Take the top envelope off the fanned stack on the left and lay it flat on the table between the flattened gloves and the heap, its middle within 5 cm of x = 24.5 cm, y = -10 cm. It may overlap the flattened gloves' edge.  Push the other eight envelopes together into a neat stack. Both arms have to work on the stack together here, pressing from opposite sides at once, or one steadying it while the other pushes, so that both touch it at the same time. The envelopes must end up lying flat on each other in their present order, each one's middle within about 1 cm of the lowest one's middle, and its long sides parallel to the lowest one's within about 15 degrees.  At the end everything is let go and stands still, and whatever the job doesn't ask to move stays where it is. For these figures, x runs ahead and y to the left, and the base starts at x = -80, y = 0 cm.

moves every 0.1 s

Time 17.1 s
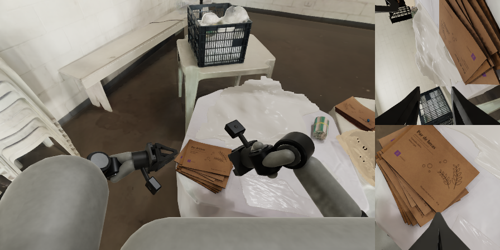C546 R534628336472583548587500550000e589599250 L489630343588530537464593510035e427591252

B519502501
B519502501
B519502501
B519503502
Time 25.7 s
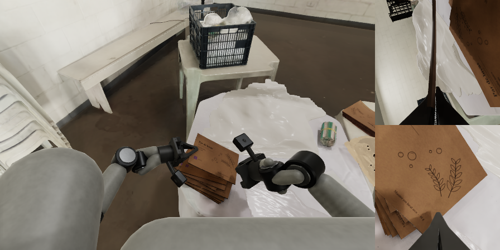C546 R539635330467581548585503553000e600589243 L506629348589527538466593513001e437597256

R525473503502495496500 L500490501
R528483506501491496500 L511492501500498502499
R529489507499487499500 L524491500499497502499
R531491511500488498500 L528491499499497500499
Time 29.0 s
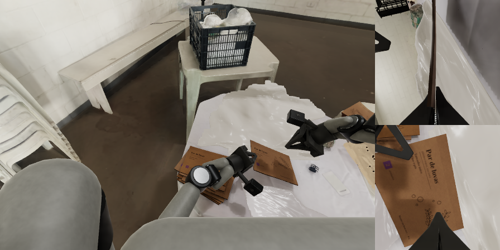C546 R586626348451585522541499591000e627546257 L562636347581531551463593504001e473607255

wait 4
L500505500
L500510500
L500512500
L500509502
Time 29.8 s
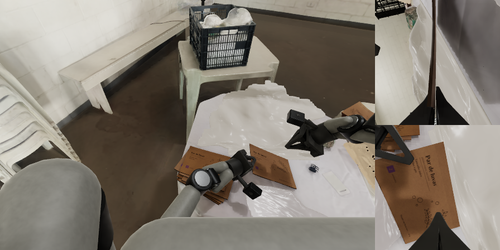C546 R586626348451585522541499591000e627546257 L563640346581531550463593503001e473607255

L499506504496498500514
L499506504492497501508e499498504
L499506503486496501518e500498503
L499506504483496501512
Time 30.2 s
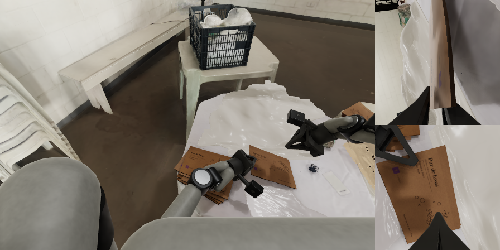C546 R586626348451585522541499591000e627546257 L563644347578538549462592489016e474607256

L499507503484497504520
L499506506486498507513
L499509506489499511518
L498511506491500514512
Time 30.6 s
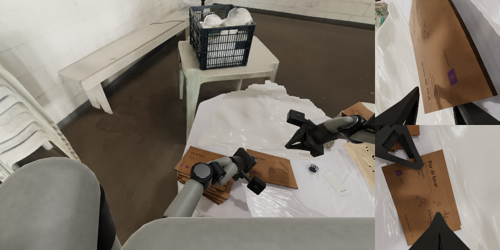C546 R586626348451585522541499591000e627546257 L563649348571556542451583472040e476607257

L493506502494500510508
L491500497496500505500
L490499495498500503500
L491500495498500503500
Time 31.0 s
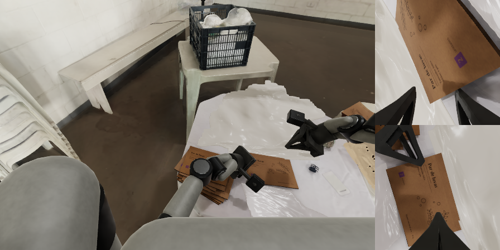C546 R586626348451585522541499591000e627546257 L560649348567563540446578468044e476607258

L492500494498500503500
L493498495
L492499495498500502500
L492500495498500502500
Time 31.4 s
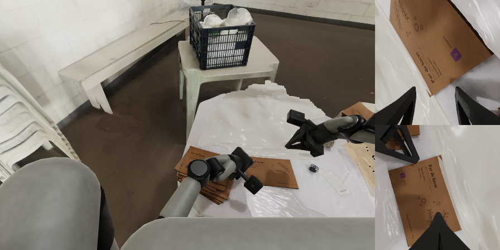C546 R586626348451585522541499591000e627546257 L558650346565566538443575467044e474607256

L494499497
L496499499
L497499500
L498499500
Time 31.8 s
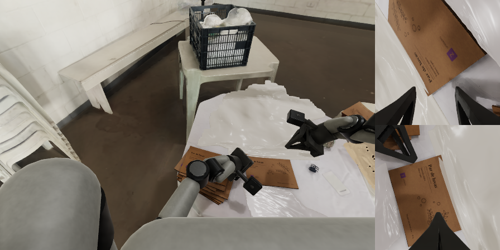C546 R586626348451585522541499591000e627546257 L557650345564566538443575466044e474607256

L498498501
L498499500
hold
hold
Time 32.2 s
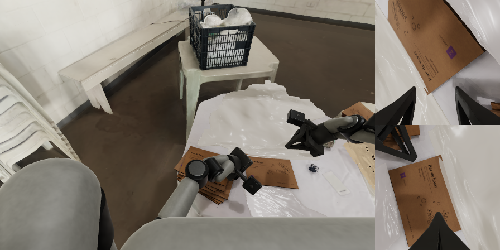C546 R586626348451585522541499591000e627546257 L557650345564567538443575466044e473607255

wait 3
L493490497497498502500
L485481493495497504500
R490503504501493498514 L482475492495496504494
R480507508502485496508 L480479492494495505494
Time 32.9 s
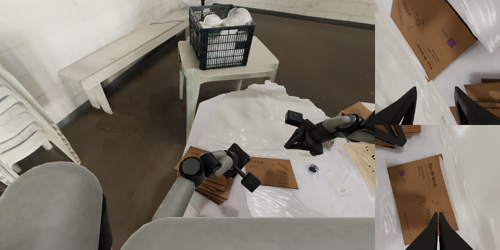C546 R584627348453586519534497594005e626550258 L551642342559572536440569459040e472608251

R471508511502483496512 L480485490494495505492
R472507513502483496505 L479488490494495505500
R474503516503483496511 L478494489493494505494
R474503515504483496508 L479498489493494505500
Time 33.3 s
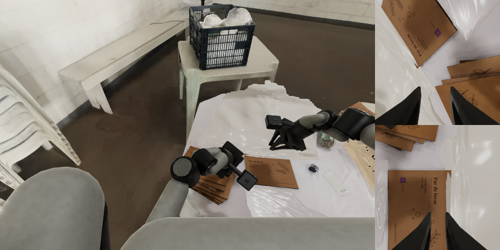C546 R575631351455589511512494599015e621562262 L544638339552579533439562450033e470608247

R473505513503482496512 L479502489492494505494e490498492
R473507512502482495509 L478503489492494506500e489498493
R474506513502483495512 L477503490493495506493
R473505514503482496508 L478503490493495505495
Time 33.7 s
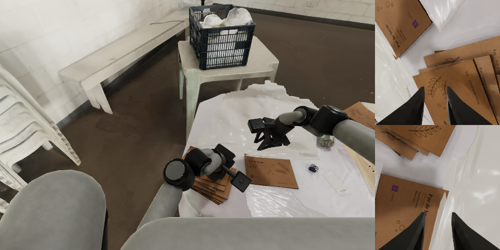C546 R564635356461592502483491598031e614568271 L534639334542586528439550439024e466608243

R474506513503482495511 L477504489493494506494
R473506512502482495508 L478503489493494505500
R472506512502482495512 L478503489493494505494e485496496
R473506513502482495509 L478504489493494506495e481494499
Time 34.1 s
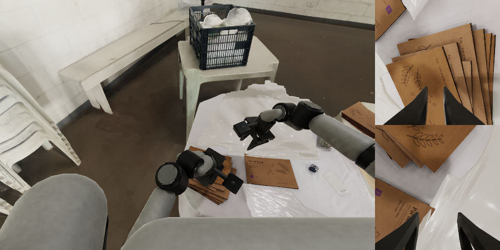C546 R555638360468595496458490590044e606571280 L524641330533592521441538428016e463607240

R472506512502482495512 L478503489493496506493
R472506511502482495508 L481501489493496505500
R472506511502482495511 L480503491493495505500
R472507512502482495508 L480506491493494506500e480492503
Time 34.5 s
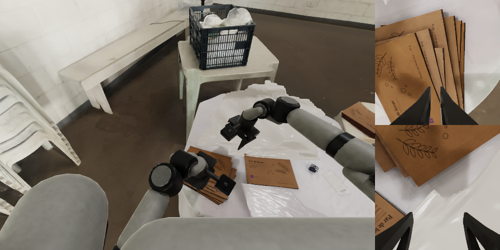C546 R546642364476597492439491579056e597573288 L517642326526595515443528423011e459606239

R473507511502482495512e471490527 L482507491494495505500e475490506
R474506509502483495509e472488525 L485506493497498504500
R483501508502489497505 L492503496
R485501506502490498508 L493504497498498501495e484491507
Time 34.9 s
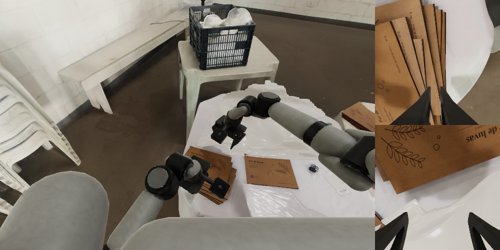C546 R538645367485598489422495562068e586570297 L511645322520597509446519418009e452603240

R487505502502489497508 L492506497497497502495e480489510
R487507500502490497505 L492506499498499503500
R489504500501493498500 L496505499499499501505
R492502501501494498508e490492508 L497505498499499500496e486490509
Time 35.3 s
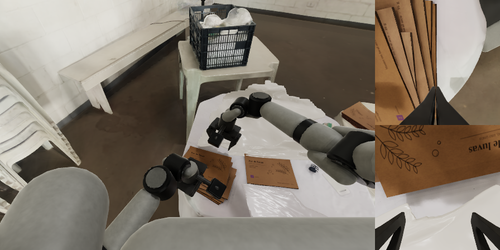C546 R534648366490599489415497552075e582569299 L508647321518598507447515416000e447601242

R494503501501493498508e491491508 L496505498499499501500e482488512
R493503500501493498505 L494505499499499502500
R493503500501493498500 L495505500499498502500
R492504499501492498500 L496506498e488489510
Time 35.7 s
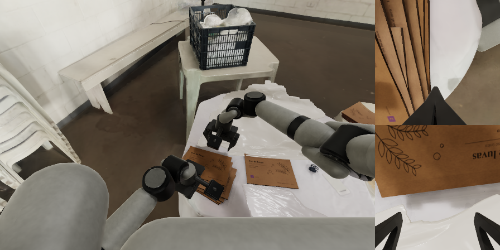C546 R533649366493599489411499545080e579568301 L506649321516599505448513416000e443598244

R494503499501495499500 L497505499e485487514
R495500500 L496501502
R498499501 L498500503
L502500500
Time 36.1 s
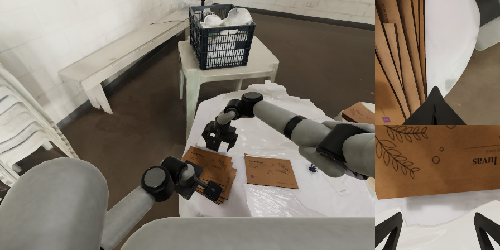C546 R532650366495599489409500541080e577568302 L505650320515599505448512415000e439595247

L503500500
R498499500 L503500500
hold
hold
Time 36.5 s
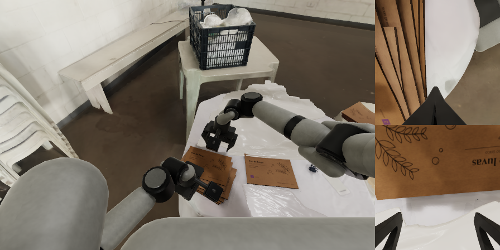C546 R532650366495599489409500541080e577568302 L506650320515599505448512415000e439595247

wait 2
R498504499 L501503502
R497508499 L502508504
R495511497500499500500 L503510504500499500500
R496511497 L503509505e497494513
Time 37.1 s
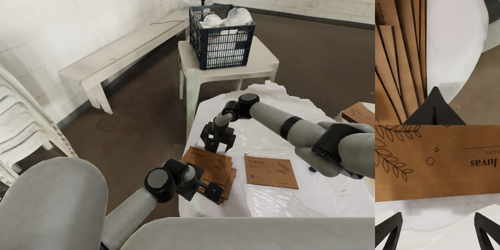C546 R531652366496599491408500540080e575568302 L506653321515599505449512415000e440596248

R495508489498502501500 L503505504e494491516
R495504484498505501500 L499501505
R498502480498507501500 L498500504
R503504479497508500500 L501502501
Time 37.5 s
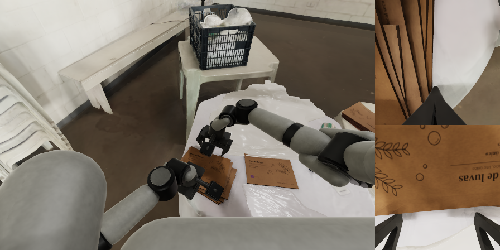C546 R526653362492599491411497546080e579571299 L507655323515599506450512415000e438593252

R504504479496508499500 L501502500e496494508
R502503480497506500500 L501501500e494492510
R501502486498503500500
R503505490 L497500501
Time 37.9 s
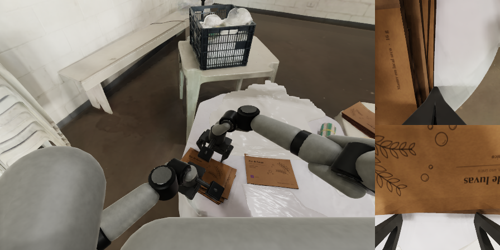C546 R526653356491599489414497551080e584573296 L507655323516599506449513415000e437592254

R502506493
R500506491
R499505490 Le496493507
R499504489 Le495492508
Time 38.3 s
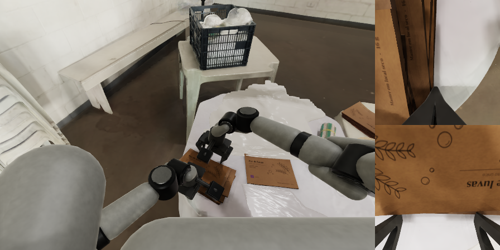C546 R525654355491599490414498552080e584573295 L507655323516599505450513415000e437591255

R499504488
R499505487
R499505487e503498499
R500506489e502497499
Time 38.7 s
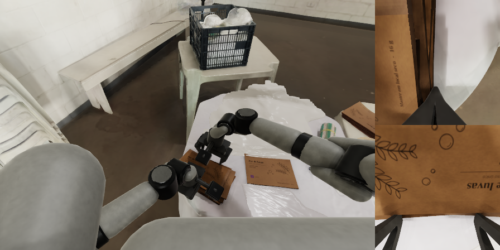C546 R524653354492599490414498552080e585573295 L507655323516599505449513415000e436590256

R500505490 Le497495505
R500506491 Le497495505
R500506491
R500506491
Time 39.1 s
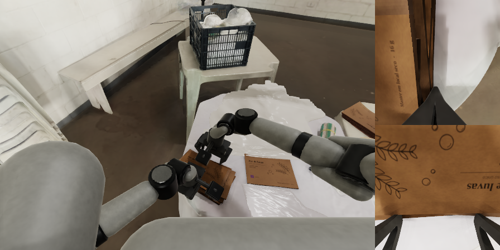C546 R524653354492599490414498552080e585573295 L507656323516599505449513415000e435589257

R501506491
R500505491
R500505491
R500505492
R500505492
R500505492
R500505492
R500505492
R500505492
R500505492
R500505492
R501501497
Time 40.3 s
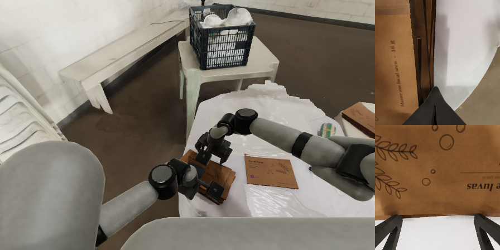C546 R524654354492599490415498552080e585572295 L507656323516599505449513415000e435589257

R502498501
R503498503
R505497506
R505497505
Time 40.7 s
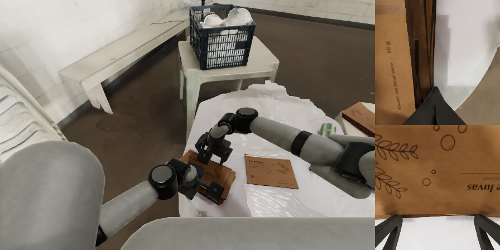C546 R525654354491599488414498551080e584572295 L507656323516599505449513415000e435589257

R506499507
R507500509
R507500509
R506500508
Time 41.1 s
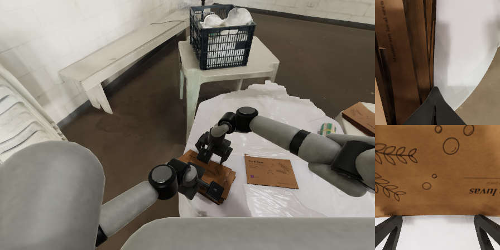C546 R525654354491599487414499551080e583572296 L507656323516599505449513415000e435589257

R506501507
R506501506
R506500505
R506500504
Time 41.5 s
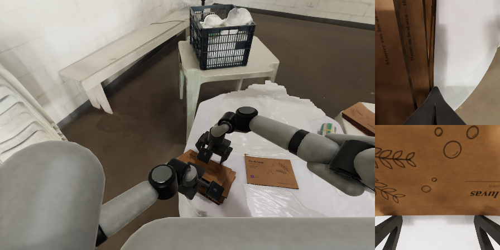C546 R525655355491599487414499551080e583572296 L507656323516599505449513415000e435589257

R506500504
R506500505
R504500503
R502499502
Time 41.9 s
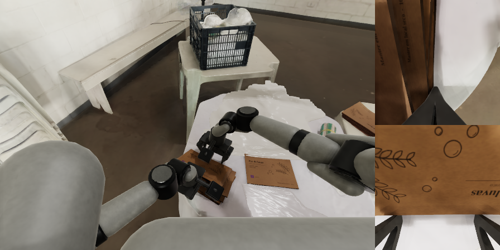C546 R526655356492599488414499552081e583572296 L507656323516599505449513415000e435589257

R500498501
R500498501
R500498501
R500498501
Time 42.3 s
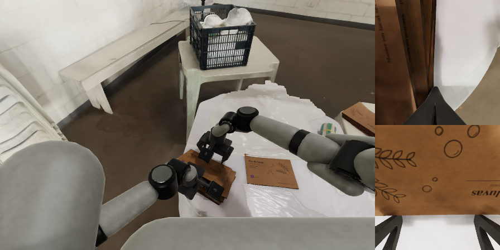C546 R526655356492599488414499552081e583572296 L507656323516599505449513415000e435589257

hold
hold
hold
hold
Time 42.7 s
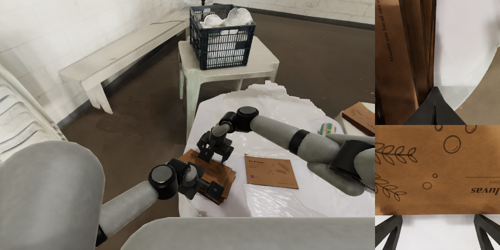C546 R527655356492599488414499552081e583572296 L507656323516599505449513415000e435589257

hold
hold
hold
hold
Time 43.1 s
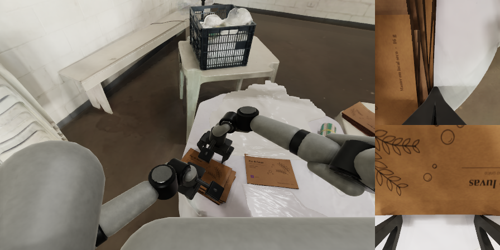C546 R527655356492599488414499552081e583572296 L507656323516599505449513415000e435589257

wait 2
R499500500
R499501500
R498501499
R499501497
R497501495
R496501494
R496502492
